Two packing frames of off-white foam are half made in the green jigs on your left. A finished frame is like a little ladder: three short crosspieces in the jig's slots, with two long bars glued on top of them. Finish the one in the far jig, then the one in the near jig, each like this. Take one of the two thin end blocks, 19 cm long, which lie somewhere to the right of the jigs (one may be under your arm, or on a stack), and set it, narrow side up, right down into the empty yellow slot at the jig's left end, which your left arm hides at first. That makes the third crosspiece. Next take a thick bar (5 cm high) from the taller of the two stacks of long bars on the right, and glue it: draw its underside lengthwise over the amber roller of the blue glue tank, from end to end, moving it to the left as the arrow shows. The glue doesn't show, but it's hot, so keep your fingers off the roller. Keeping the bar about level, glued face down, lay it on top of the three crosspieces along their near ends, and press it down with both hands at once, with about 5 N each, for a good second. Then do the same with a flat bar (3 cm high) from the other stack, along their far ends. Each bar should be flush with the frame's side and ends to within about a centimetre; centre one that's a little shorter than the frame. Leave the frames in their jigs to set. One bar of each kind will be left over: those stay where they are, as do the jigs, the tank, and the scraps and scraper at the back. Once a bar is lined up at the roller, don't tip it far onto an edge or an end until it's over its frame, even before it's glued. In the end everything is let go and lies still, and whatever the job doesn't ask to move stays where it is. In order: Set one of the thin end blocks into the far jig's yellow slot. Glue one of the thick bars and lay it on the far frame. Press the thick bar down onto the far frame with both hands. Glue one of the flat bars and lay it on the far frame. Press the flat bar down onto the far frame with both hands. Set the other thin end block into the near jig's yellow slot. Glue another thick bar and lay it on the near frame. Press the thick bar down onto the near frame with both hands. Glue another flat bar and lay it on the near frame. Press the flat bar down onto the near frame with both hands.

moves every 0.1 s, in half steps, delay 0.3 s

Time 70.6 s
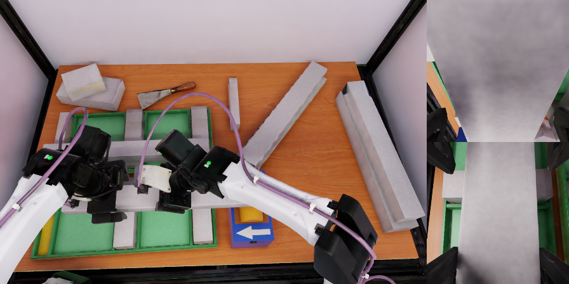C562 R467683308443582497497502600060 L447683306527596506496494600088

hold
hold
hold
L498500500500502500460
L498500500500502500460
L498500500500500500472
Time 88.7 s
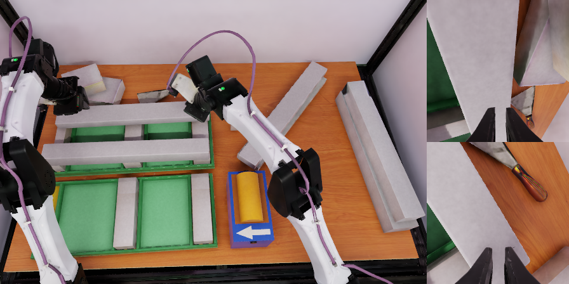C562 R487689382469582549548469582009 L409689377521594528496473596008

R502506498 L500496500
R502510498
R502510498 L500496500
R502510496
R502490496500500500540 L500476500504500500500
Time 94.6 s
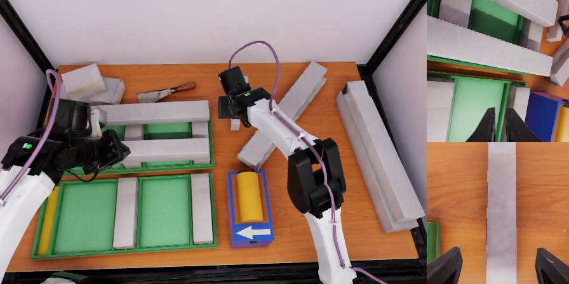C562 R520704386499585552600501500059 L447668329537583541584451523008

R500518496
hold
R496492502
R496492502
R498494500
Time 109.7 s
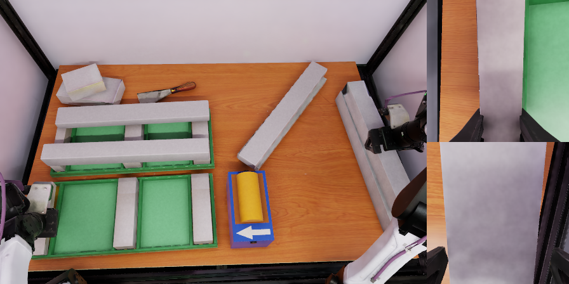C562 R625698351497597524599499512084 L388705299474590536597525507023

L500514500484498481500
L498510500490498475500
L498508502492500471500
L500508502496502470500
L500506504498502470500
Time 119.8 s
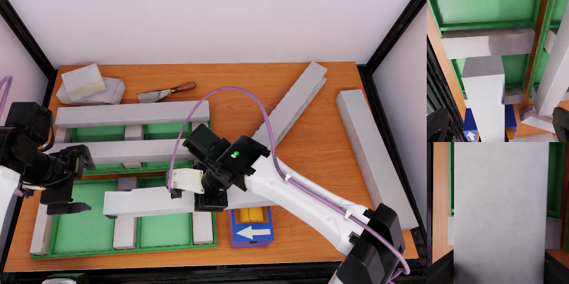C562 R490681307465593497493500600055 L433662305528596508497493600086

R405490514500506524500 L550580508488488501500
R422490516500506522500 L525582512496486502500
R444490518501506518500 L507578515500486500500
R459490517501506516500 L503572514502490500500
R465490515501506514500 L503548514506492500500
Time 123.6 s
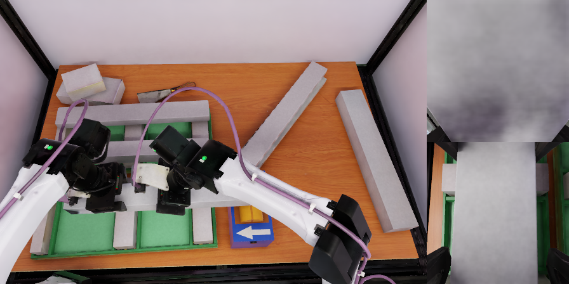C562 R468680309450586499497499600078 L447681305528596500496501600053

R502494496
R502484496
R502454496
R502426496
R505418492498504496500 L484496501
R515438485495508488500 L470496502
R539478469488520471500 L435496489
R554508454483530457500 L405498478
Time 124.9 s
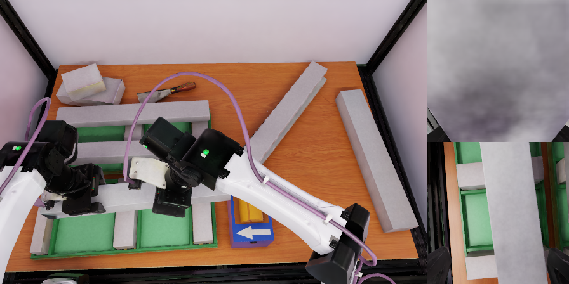C562 R473665304462592502508501600078 L433682302527596500490502599053

R575546460488548447500 L477572464502514502490
R556558472493534461500 L489564489504514502490
R541568483494524471500 L492554505510510503490
R527576490498514480500 L491540513512506505490
R510568497503508492500 L491534513510504505490
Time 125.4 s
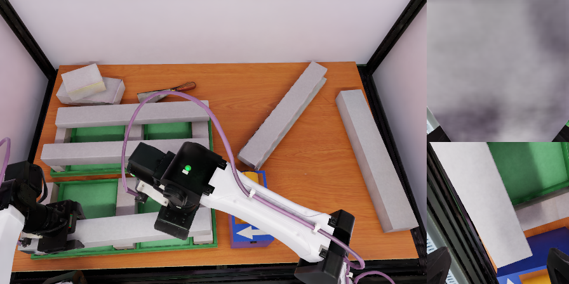C562 R484669294491600501535503594078 L423691285527596496492506599053

R498556502506506500500 L491530511508502503490
R494546504506504504500 L493528509508502503490
R492518505507502507500 L494524505506502502490
R492498503507502509500 L494518505
R496488502507502507500 L494514505
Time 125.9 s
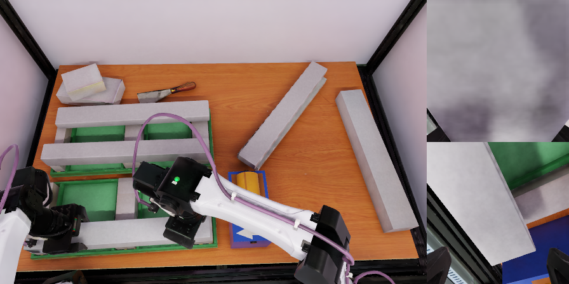C562 R489684292505600496542501591078 L422697286527596498495503600052

R500486500506502504500 L496512504
R504486498 L496512504
R506486496 L496512502
R506486496 L496510502
R504490498 L496508502
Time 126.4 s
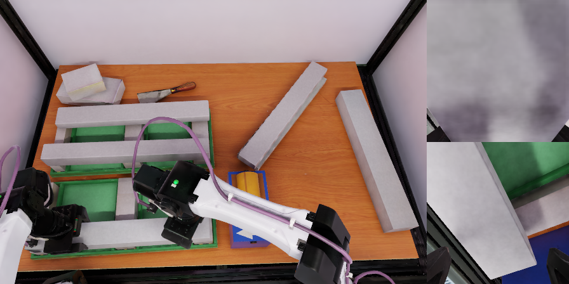C562 R488687293503600498542501591078 L422698286526596499495503600052

R502496500 L498506500
L500504500
R500504500
R500504500
hold
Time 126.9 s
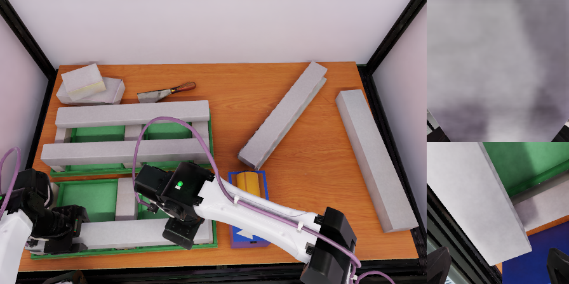C562 R488685292501600500543500590078 L422699286526597499495502600052

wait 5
L500502500500500500527
L500502500500500500527
L500500500500500500522
L498494504
L498492504
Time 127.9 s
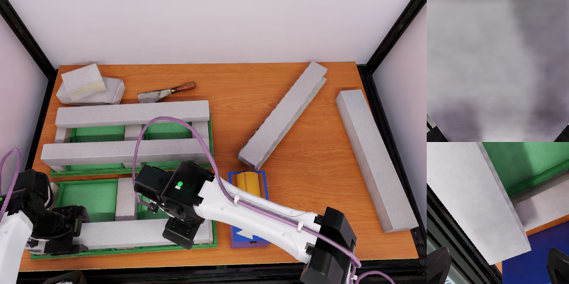C562 R488685293501600500543500590078 L422700286526597500495501600066

L500492502
L500492504
L497484508508500503500
L497474510518500505500
L497458512531500511500
L497446514543500514500
L493442511543500514500
L491444507535500511500
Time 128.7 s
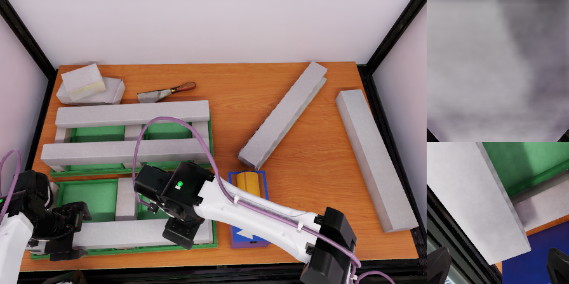C562 R488685293501600500543500590078 L421699287525597504496498600078

L484456499512500503500
L476464494494500498500
L467470487473502490500
L463476481457506485500
L472482478457508485500
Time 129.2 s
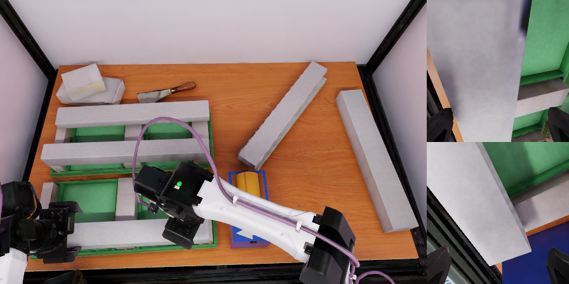C562 R488685293501600500543500590078 L419690288517595526495475597078

L480484476463508487500
L494488475479508492500
L502488478488506495500
L505494482494504498500
L505494486
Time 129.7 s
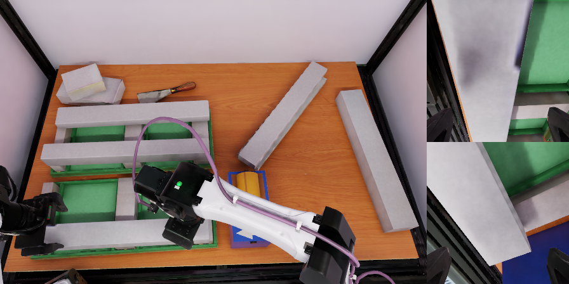C562 R488685293501600500543500590078 L411686288524597505493497600078

L503494490
L503494492
L502496494
L502496496
hold
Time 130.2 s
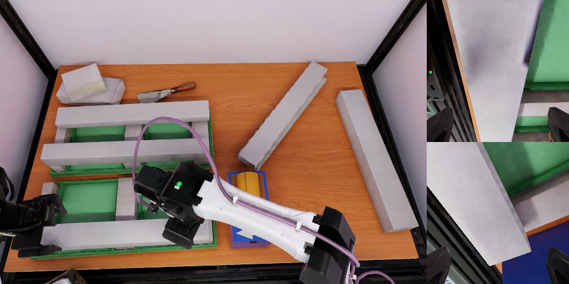C562 R488685293501600500543500590078 L412685286526596501495500600078

hold
hold
hold
hold
hold
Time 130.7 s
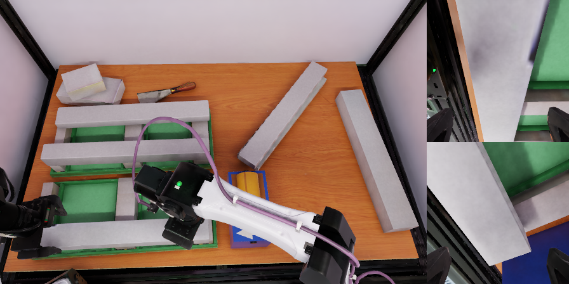C562 R488685293501600500543500590078 L412685286526596501495501600078

R500504500500500500460 L500504502500500500460
R500510500500500500460 L500508502500500500460
R500514500500500500460 L500514502500500500460
R502518498500500500469 L500518502500500500470
R502524498500500500475 L500522502500500500475
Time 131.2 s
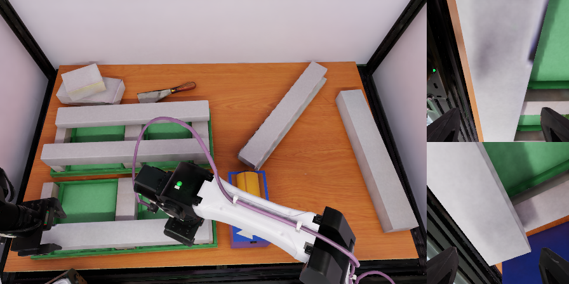C562 R488685293501600500543500590053 L412685286526597501495501600053

R502528498500500500489 L500526500498500500488
R502530498 L500532498
R502528498500500500500 L500534496
R502532498 L500540496
R502532498498500498500 L500542496496500500500
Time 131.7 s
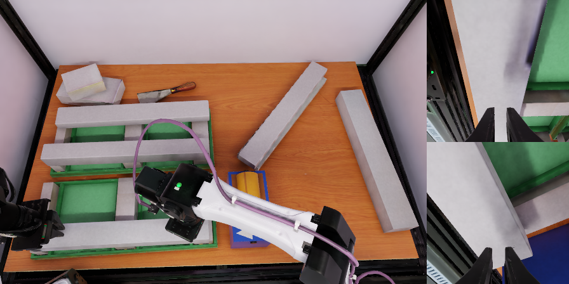C562 R488687293502600500543500590009 L412686286526597501495500600009

R504536496498500496500 L498542494494500500500
R508538497496500494500 L497542492492500501500
R513544493495500492500 L497540490490500501500
R515546491495500490500 L497538488490500501500
R515542493495500490500 L499530492492500499500
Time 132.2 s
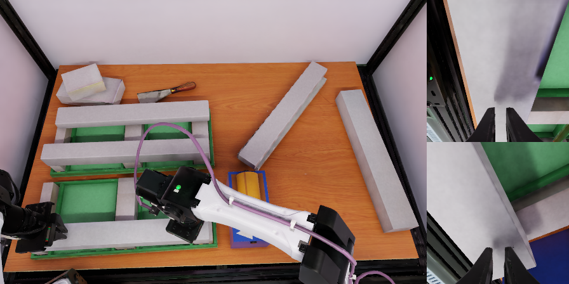C562 R488691293502600499543500590008 L412690285526597500495501600008

R517544493495500490500 L501526492492500499500
R515542493495500490500 L501526492492500499500
R515542493495500490500 L501524490492500499500
R515542493495500490500 L501524490492500499500
R515542493495500490500 L501524490492500499500
R515540493495500490500 L501524490492500499500
R515540493495500490500 L501522490492500499500
R515538493495500490500 L501520490492500499500
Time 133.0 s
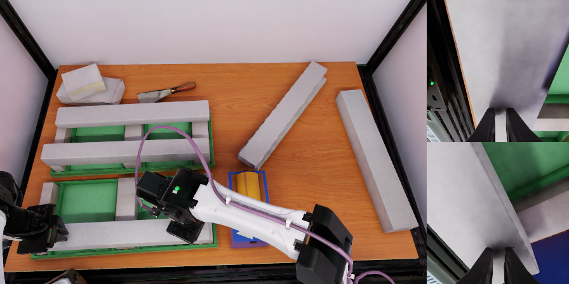C562 R489693292504600499543500590008 L411692285525597498495503600008

R515538493495500490500 L501520490492500499500
R515538493495500490500 L501520490494500500500
R515538493495500490500 L501518490494500500500
R515538493495500490500 L501518490494500500500
R515538493495500490500 L501518492494500500500
R515538493495500490500 L501518492494500500500
R515538493495500490500 L501518492494500500500
R512528495497500492500 L501518492494500500500
R508518497498500496500 L501518490494500500500
R504494500502500502500 L500514494496500498500
R500470502505500510500 L502508498498500498500
R498452502509500517500 L504494502506500500500
R496434502510500521500 L504482504516500505500
R498436502510500521500 L504466506527500512500
R498442502509500517500 L503452508539500517500
R498456502507500515500 L505450508537500517500
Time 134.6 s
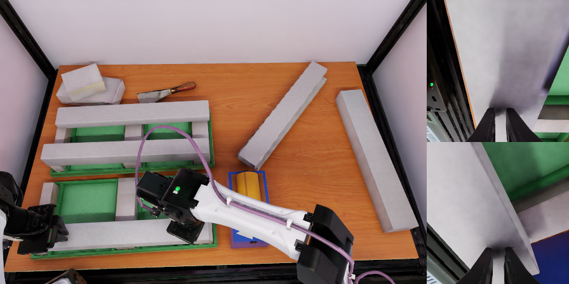C562 R489692292502600499543500590008 L411692285525597498495503600008

R498468502505500510500 L505456508533500513500
R498470502505500510500 L505472506518500505500
R498470502505500510500 L504484504510500501500
R498472502505500508500 L506488504
R500478500504500506500 L504490504
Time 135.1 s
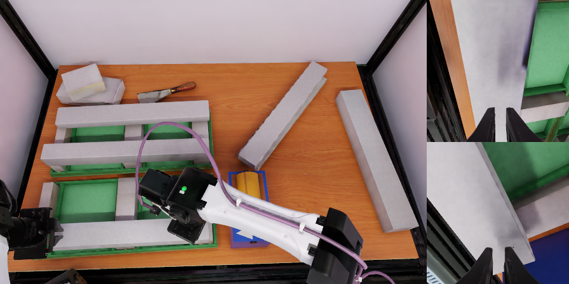C562 R488688292498600501543500590008 L411686285513598518496483598008

R500490500 L506490504
L506490504
R500506500 L506490504
R500506500 L506490504
R500506500 L504490504
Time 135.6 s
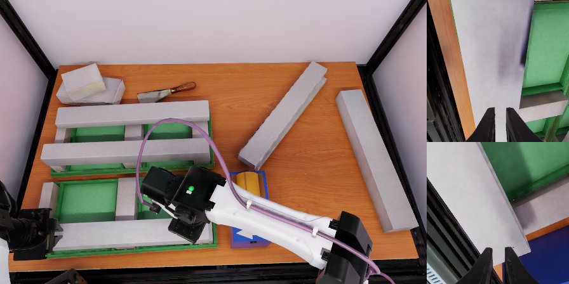C562 R488684292494600503543500590008 L411685285512597519496482598008

R500504500 L502492506
R500504500 L500494506
R500504500 L500498504
R500504500
R500504500
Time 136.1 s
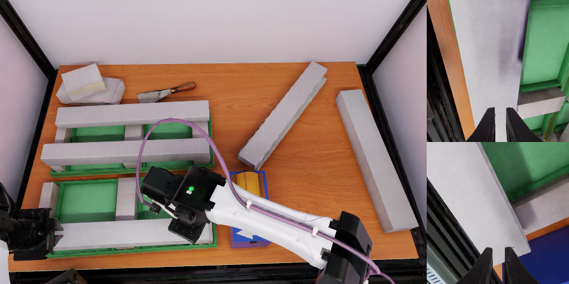C562 R488684292494600503543500590008 L412684285513597521496480598008

R500504500
R502486504500502500540 L502484502
R505468506500504500540 L505468506498500500500
R527450536504520500540 L517454515496502500500
R549434564506536502540 L528454520492504497500
R580436597508556503537 L548454530486504495500
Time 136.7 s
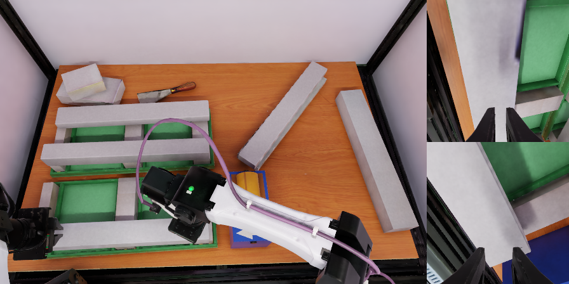C562 R488684292494600503543500590034 L412683286513597522496479598008

R604432623510570503520 L557454539482502497500
R612430629514576503500 L570448554480500496500
R610428629518578505500 L573446560480496498500
R608440623518578505500 L564450553480492498500
R609452621516580505500 L553458544482492501500
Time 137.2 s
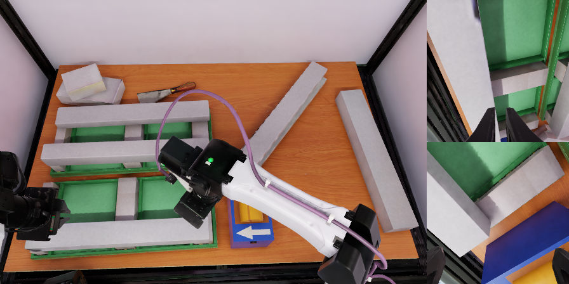C562 R498677306494600507563498577087 L420672294518597518506480598008

R608464623516580505500 L528476522484490503500
R608476627516580505500 L514490505488492503500
R606500629512580503500 L501500492490492505500
R604524633510580501500 L495504490492494505500
R599540636510580501500 L495504492494496505500
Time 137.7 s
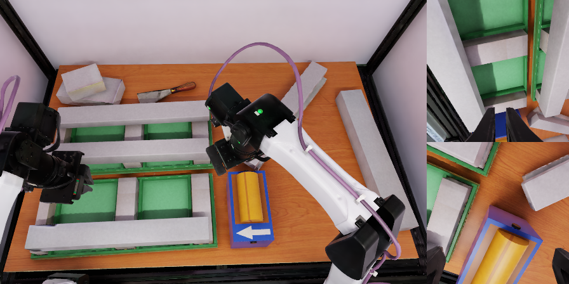C562 R517668330497598520592495539087 L433662306521597511508487599008

R599546638514582503500 L494506496496498506500
R599550642518582503500 L494506496496498506500
R601556643520582504500 L494506498496498506500
R594554634518576503500 L494506498496498506500
R588554624518570501500 L496504498
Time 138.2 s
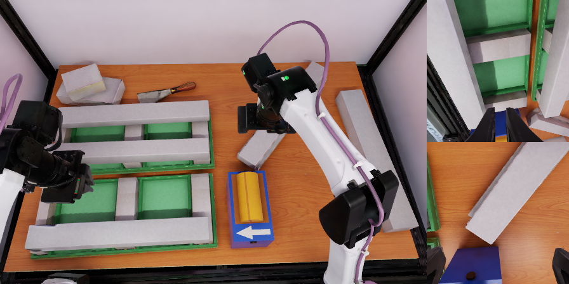C562 R537675353507597522600494493087 L433661305521597509506489599008

R574542602516560501500
R565534584514552501500
R551520558510540501500
R543514540506532498500
R535508515500522496500
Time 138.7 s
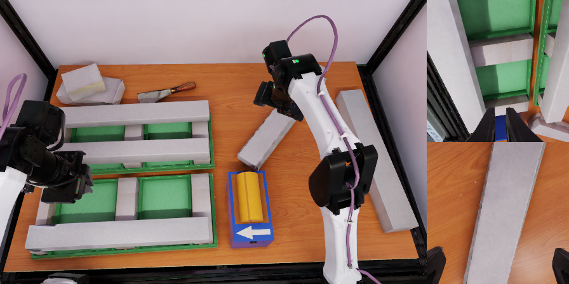C562 R551687375515596525589498454087 L433662305518598507505492600008

R528506502498516496500
R524506496496512496500
R522504496498510496500
R522504498498508496500
R522504500498508496500
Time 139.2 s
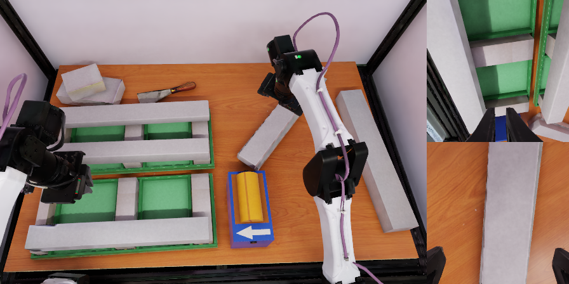C562 R554689381517595527582501443087 L433662305518598507505492600008

R520504500498506496500
R516504499
R508504501
hold
hold
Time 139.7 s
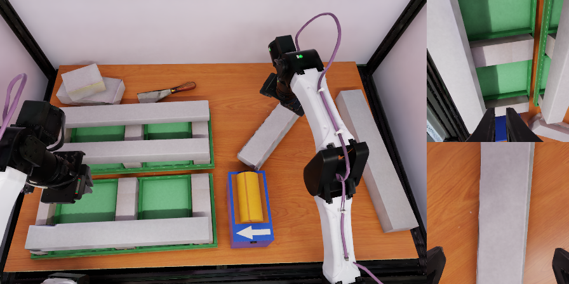C562 R557689381520594526580500440087 L433662305518598507505492600008

hold
R496498502
R496496502
R496498500
hold
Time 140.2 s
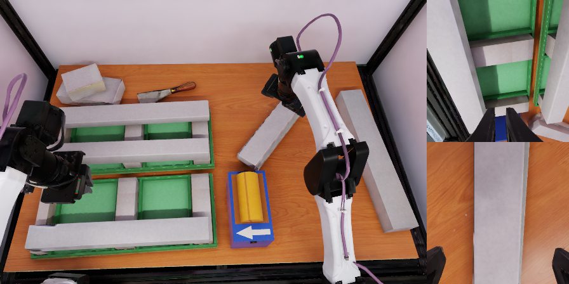C562 R558689381521594525580499439087 L433662305518598507505492600008

hold
hold
R500510500
R500520500
R502536504
R503542512
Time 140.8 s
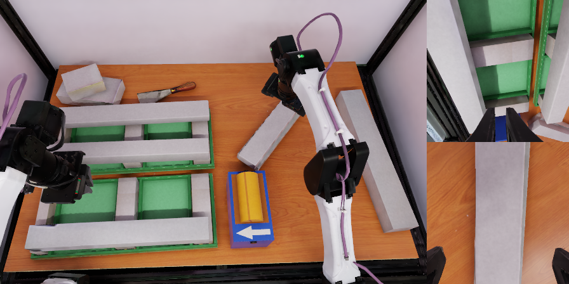C562 R558689381521594526580499439087 L433662305518598507505492600008

R501520518510500503500
R502506526514500505500
R502496528518500505500
R504500524514500503500
R507502519512500503500
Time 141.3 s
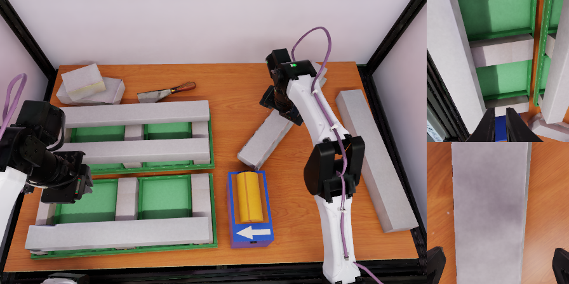C562 R558701379522596519579494440087 L433662305518598507505492600008

R506488523514500505500
R506490521514500503500
R509490519512500503500
R507488519512498503500
R507486519512498503500
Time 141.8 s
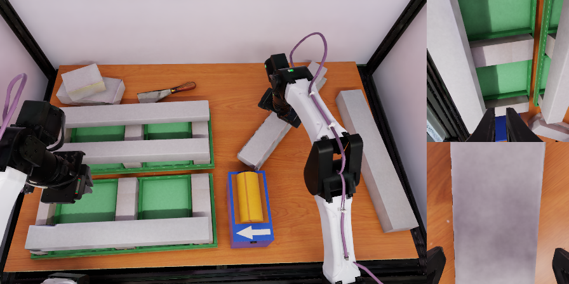C562 R558706381522595521579495439087 L433662305518598507505492600008

R507486517510498503500
R505480514510498503500
R505476514510498503500
R505476512508498503500
R505476510508498503500
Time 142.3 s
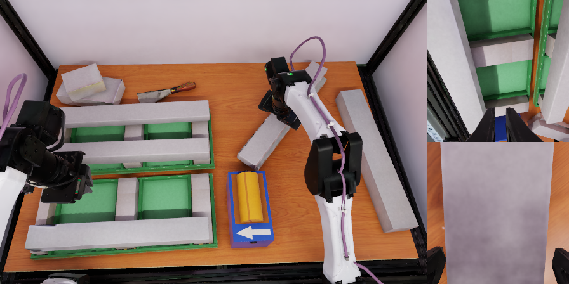C562 R558710382522595522579496439087 L433662305518598507505492600008

R505474508508498503500
R503476508506498502500
R502476506506498502500
R497474508506498502500
R496476506506498502500
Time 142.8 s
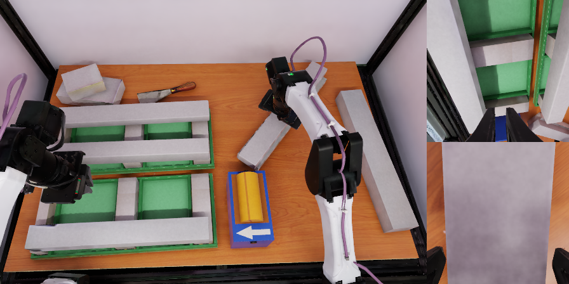C562 R559710382521595523579497439087 L433662305518598507505492600008

R496484504
R496496502
R498506500
R498510498
R498508498
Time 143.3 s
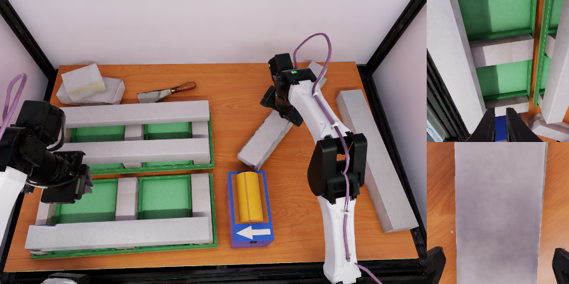C562 R559706384520594526580500440087 L433662305518598507505492600008

R498508498
R500508498
R500508498
R500508498
R500508498
R500508498
R498508498498502500467
R500508498498502500467
R500508498498502500477
R500506498498500500495
R500508498
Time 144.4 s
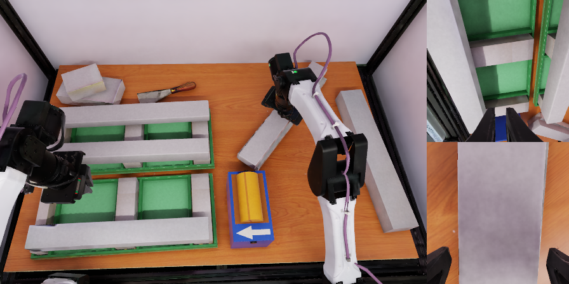C562 R559706384520594527580500440069 L433662305518598507505492600008

R500506498
R502490502502500504506
R505472506505500508500
R511430515513500519500
R518390524520498528500
R524354522525482532500
R529326514528466528500
R522332496525444518500
R513350483521430508500
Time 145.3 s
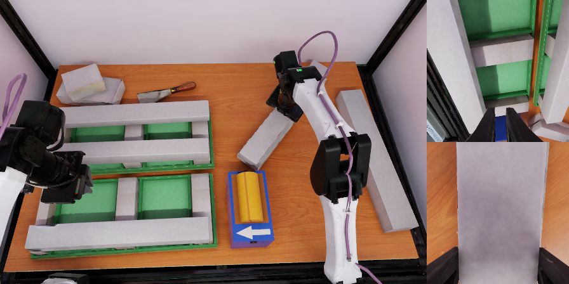C562 R561703385514595528579506439059 L433662305518598507505492600008

R507388464516420499500
R506416450512414495500
R509436437509414493500
R514444429509412491500
R514448423511412491500
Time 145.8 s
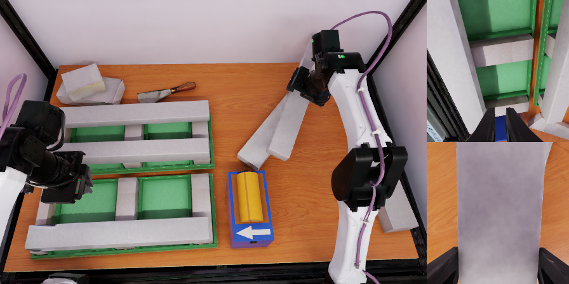C562 R567682385495592539592520465060 L433662305518598507505492600008

R513452417513412491500
R509454412513412493500
R509456412513410493500
R507460408513410493500
R508468402513410493500
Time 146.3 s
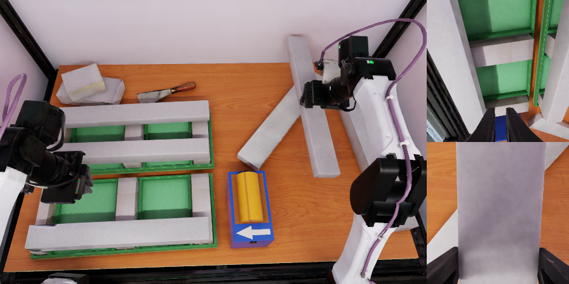C562 R572678372482593533598516510060 L433662305518598507505492600008

R507474394510410495500
R507472392510410495500
R507474390510410495500
R505478386510410497500
R504480382508410497500
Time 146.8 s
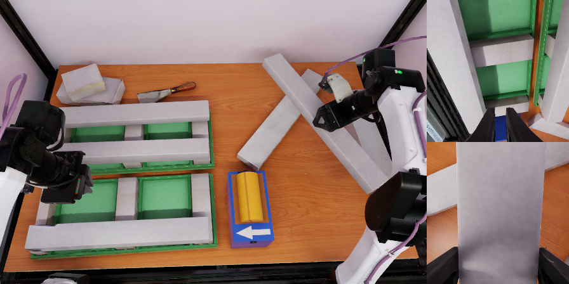C562 R577675358472593525583510554060 L433662305518598507505492600008

R506482380508412497500
R506484380508412497500
R506486378506412498500
R505490384506416498500
R507498388504420496500
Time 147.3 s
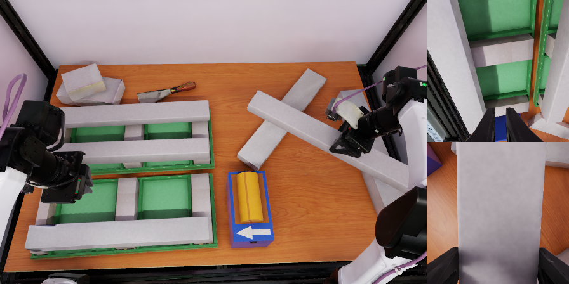C562 R581674340468594514549504587060 L433662305518598507505492600008

R505508408502434496500
R502514426502448498500
R498506452500466500500
R497500468500480502500
R496492480500488502500
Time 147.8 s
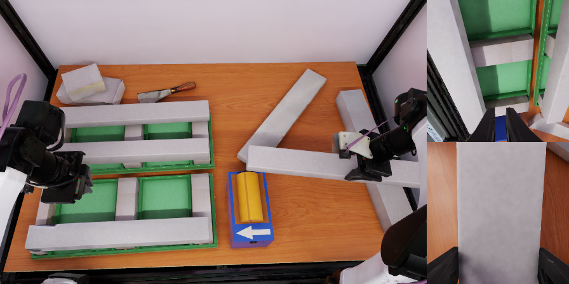C562 R584675324468595503508500600060 L433662305518598507505492600008

R495490482500494502500
R493490481
R493490481
R493490483
R495492486
